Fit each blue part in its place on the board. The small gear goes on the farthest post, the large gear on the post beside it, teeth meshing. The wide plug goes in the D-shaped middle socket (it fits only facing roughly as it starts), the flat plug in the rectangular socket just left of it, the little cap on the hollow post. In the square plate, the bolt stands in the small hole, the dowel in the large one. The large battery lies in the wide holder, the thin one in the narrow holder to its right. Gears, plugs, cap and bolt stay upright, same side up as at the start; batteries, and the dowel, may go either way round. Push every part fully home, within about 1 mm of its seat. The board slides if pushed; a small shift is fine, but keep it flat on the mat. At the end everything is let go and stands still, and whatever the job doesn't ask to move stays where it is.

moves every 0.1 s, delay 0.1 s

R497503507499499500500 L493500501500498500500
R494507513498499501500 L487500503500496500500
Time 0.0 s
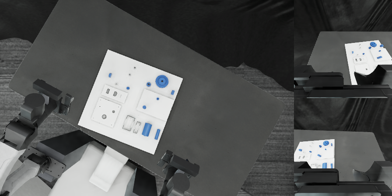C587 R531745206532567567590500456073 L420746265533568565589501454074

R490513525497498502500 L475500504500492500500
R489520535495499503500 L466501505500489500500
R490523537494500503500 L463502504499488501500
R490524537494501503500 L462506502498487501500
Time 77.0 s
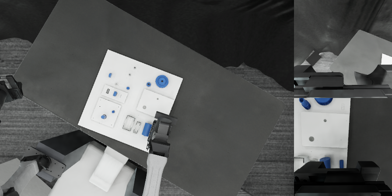C587 R513794219508597523595500470033 L368746273489568573599502513074

R501506507
R500503505
R500500503
R500499502
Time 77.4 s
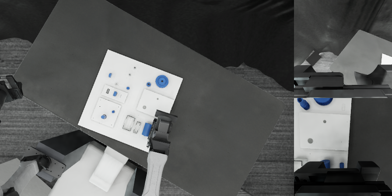C587 R514796220508597524596500470033 L368746273489568573599502513074

hold
hold
hold
R499500499500500500467
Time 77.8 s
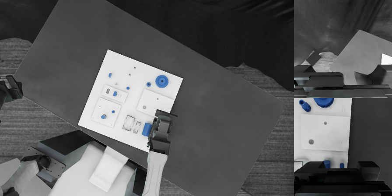C587 R514796221508597525596500471033 L368746273489568573599502513074

R499500499500500500467
R500500499500500500482
R500500499500500500489
R500500499500500500489
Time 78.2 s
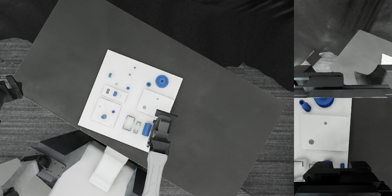C587 R514796221508597525596500471012 L368746273489568573599502513074

R500500499500500500489
R500492502503500499490
R501484505506500498490
R502474507509501498490
R502464508511501497490
R492457508507501498490
R481455508502502500490
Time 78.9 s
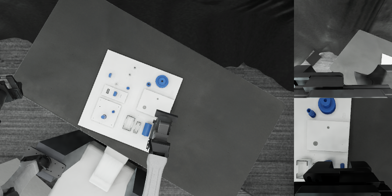C587 R514790223509595531596501471012 L368746273489568573599502513074

R468465509497503501490
R460477505493505502490
R463492497490507503490
R467509492487508503490
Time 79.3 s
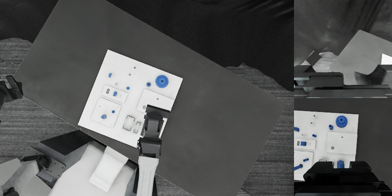C587 R503779230507594535596503474012 L368746273489568573599502513074

R473516491486509502490
R477516494488508501490
R485510496492507500490
R490509496494506500490
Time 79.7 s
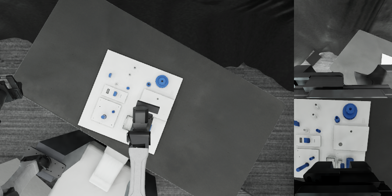C587 R491783230504597523596503471011 L368746273489568573599502513074

R495509497495506500490
R497511499496506499490
R496512499496505499490
R498511499497504499490
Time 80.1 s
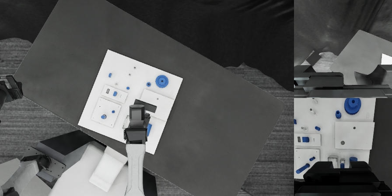C587 R489786229504598520595503468011 L368746273489568573599502513074

R500510499498504499490
R502510499499503499490
R503509499499503499490
R503511498499503499490
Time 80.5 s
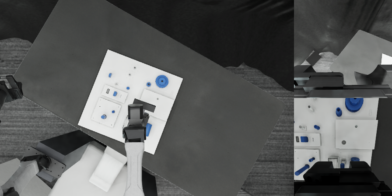C587 R489787230504598520594503467011 L368746273489568573599502513074

R503513497498503499490
R503512496497503499490
R503510496497503499490
R503508496498503499490
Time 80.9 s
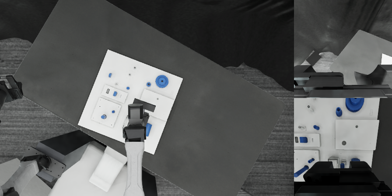C587 R489789230504598520594503467011 L368746273489568573599502513074

R503507496498503499490
R503507496498503499490
R503506496498503499490
R503506496498503498490
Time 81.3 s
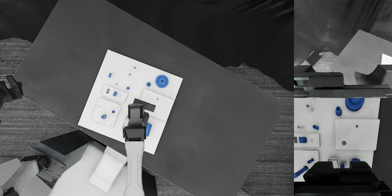C587 R489789230504598520594503467011 L368746273489568573599502513074

R503504497
R502503498
R501501499
hold
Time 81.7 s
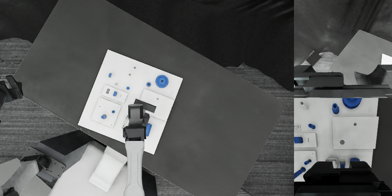C587 R489790229506598518594501465011 L368746273489568573599502513074

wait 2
R499503500499499501490
R499506499
R499506499
R499506498498499501490
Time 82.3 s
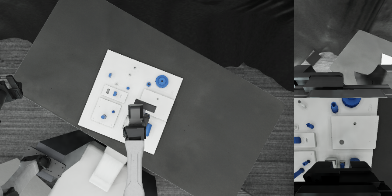C587 R489792228506598517593500464011 L368746273489568573599502513074

R499505499
R499503500
hold
hold
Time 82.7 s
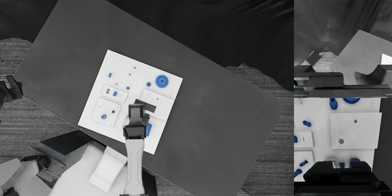C587 R489793228506599516593500464011 L368746273489568573599502513074

hold
R500500502
R501500505501499500490
R500502505
R500503505
R501504505
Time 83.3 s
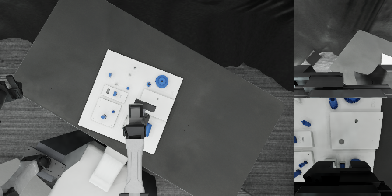C587 R489794228506599515593500464011 L368746273489568573599502513074

R501504505501500499490
R501503504
R501503504
R502503504
R502503504
R501503504
R501503504
R501503504
R501503504
R501501504501499499514
R501499505502499499514
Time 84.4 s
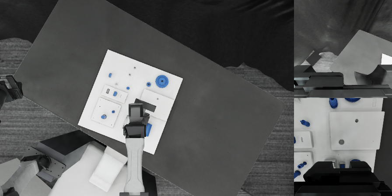C587 R489795229506599515593500464012 L368746273489568573599502513074

R501499505502500500513
R496499507503499502500
R496491510506499502500
R496482512509499502500
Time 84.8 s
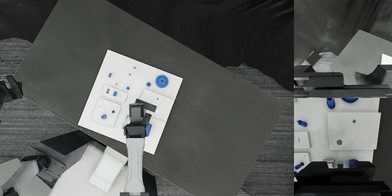C587 R491795229508598516593498464025 L368746273489568573599502513074

R496474511510499501500
R497466511512499501500
R503457506509498501500
R508450500506498502500
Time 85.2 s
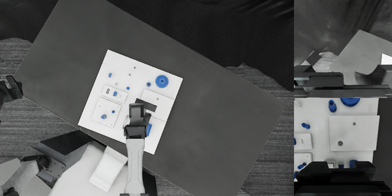C587 R491793230508598518593499464025 L368746273489568573599502513074

R517457488501497502500
R523467480498496501500
R520475478497496501500
R516483479497495501500
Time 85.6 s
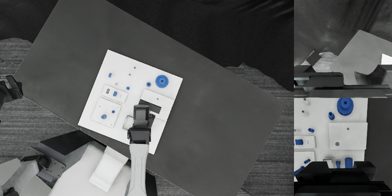C587 R496785228508598519593500464025 L368746273489568573599502513074

R511488480497494501500
R506489484499495501500
R502493489500496501524
R500495494502497501524
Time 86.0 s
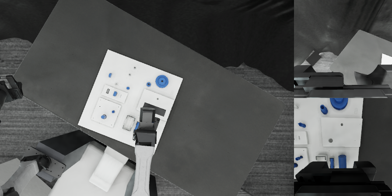C587 R500785223507599514594498467035 L368746273489568573599502513074

R500494497503498501513
R500494501504498501500
R500493504505498501500
R501495504505498501500
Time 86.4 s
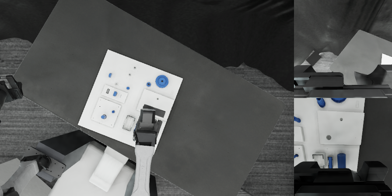C587 R500787221507599512595497468048 L368746273489568573599502513074

R500495503505498501500
R500495503504499501500
R500495504505499501500
R500493504505499501500
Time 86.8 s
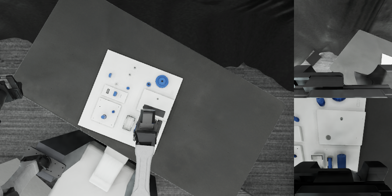C587 R500789222507599512595497468048 L368746273489568573599502513074

R500493503504499501500
R500491503504499501500
R500490503504499501500
R500490503504499501500
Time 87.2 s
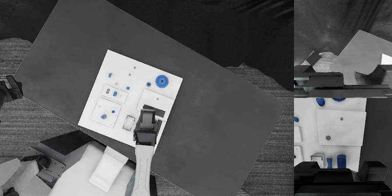C587 R500790222507599513595498468048 L368746273489568573599502513074

R500490502504499501500
R500490502503499501500
R500491502503499501500
R500493502
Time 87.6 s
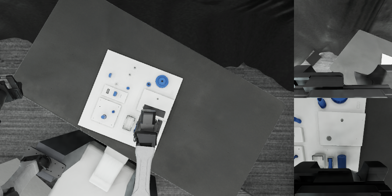C587 R500788222506599515595499469048 L368746273489568573599502513074

R500496501
hold
hold
hold
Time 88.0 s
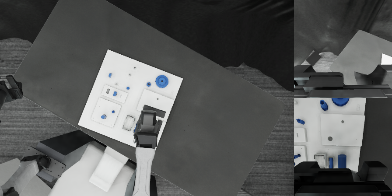C587 R500788222505599516595500469048 L368746273489568573599502513074

R502504504
R503507508
R503508508
R503510510
R502514510
R502517509
R502519509
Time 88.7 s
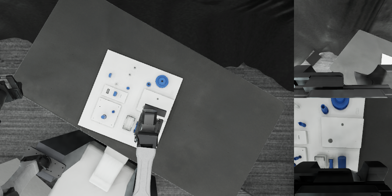C587 R501788224505598518595500469048 L368746273489568573599502513074

R502518507
R502517507
R501516506
R501515506
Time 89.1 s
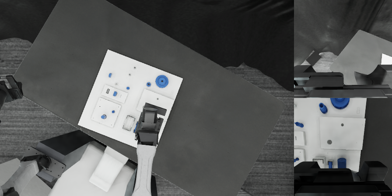C587 R501790225505598518595500469048 L368746273489568573599502513074

R500514504
R500513503
R500512503
R500512502
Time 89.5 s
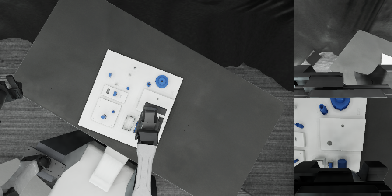C587 R501791226505598518595501469048 L368746273489568573599502513074

R500512502
R500510502
R500506501
R500501502
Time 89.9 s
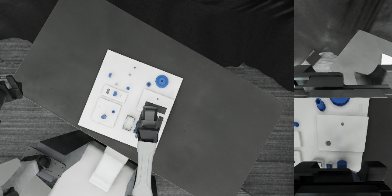C587 R501794226505599516595500469048 L368746273489568573599502513074

R500498502
R500498501
hold
hold
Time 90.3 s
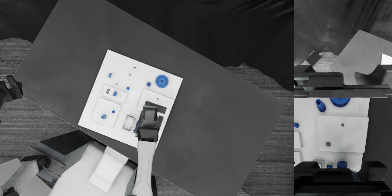C587 R501794226505599516595500469048 L368746273489568573599502513074

hold
R500500499500499500468
R500500499500499500468
R500500499500499500481
R501500499500500499488
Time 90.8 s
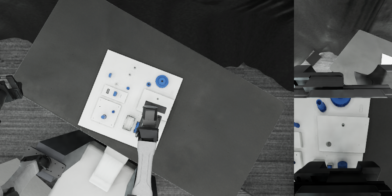C587 R501794227505599517595501469029 L368746273489568573599502513074

R501500499500500499488
R501500499500500499488
R500492502503500499490
R501483505506500499490
R501473507509500499490
R502463507512500498490
R487461509508501499490
R474465510504501500490
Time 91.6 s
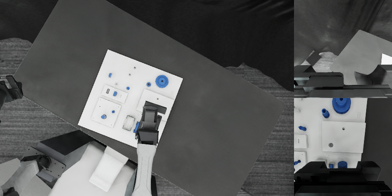C587 R501788228505597522595502470029 L368746273489568573599502513074

R472476508
R463488505496503501490
R465500499492505501490
R468506498490507501490
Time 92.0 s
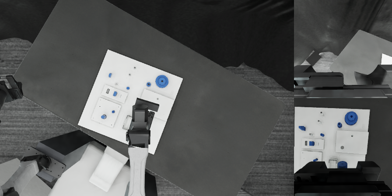C587 R492779234504596529596504472029 L368746273489568573599502513074

R478508496491506500490
R483508495492506500490
R487508496494506499490
R487508498495506499490
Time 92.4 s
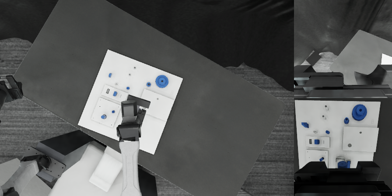C587 R483781234504597522595504469029 L368746273489568573599502513074

R487508499495505499490
R490506498496504499490
R496507498497503499490
R499509497497503499490
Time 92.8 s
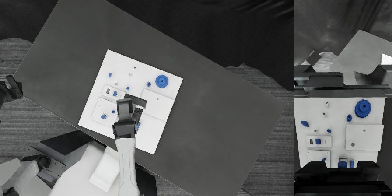C587 R480782235504598521595503468029 L368746273489568573599502513074

R500511497497503499490
R500511497497503499490
R501513497497503499490
R501516497497502499490
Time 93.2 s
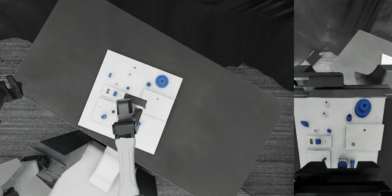C587 R480783235504598521594503467029 L368746273489568573599502513074

R501515497497502499490
R501514496497502499490
R501511497497502499490
R501510497497502499490
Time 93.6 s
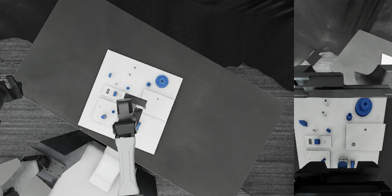C587 R480784235504598520594503467029 L368746273489568573599502513074

R501509497497502499490
R501509497497502499490
R501508497498502499490
R500505497
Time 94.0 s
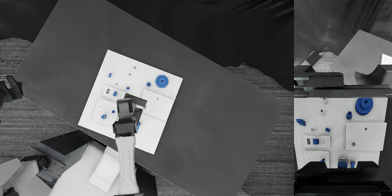C587 R480786235504598519594502466029 L368746273489568573599502513074

R500502498
hold
hold
hold
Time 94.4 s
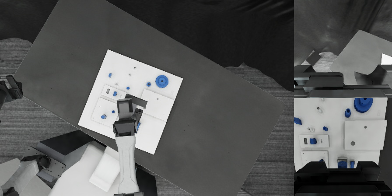C587 R480787234505598518594501465029 L368746273489568573599502513074

hold
R498502499499500500490
R497505499498500501490
R497505498
R498508498
R498509498497499501490
R498510498497499501490
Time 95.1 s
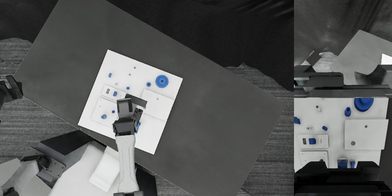C587 R480788234505598517594501465029 L368746273489568573599502513074

R498508499497499501490
R498504499
R498501500
R498499500
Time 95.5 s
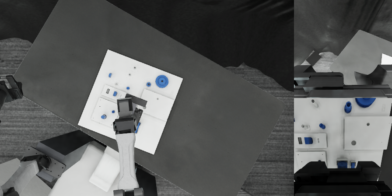C587 R480790233506599514594500465029 L368746273489568573599502513074

R498499500
R498499500
R498499500
R498499500
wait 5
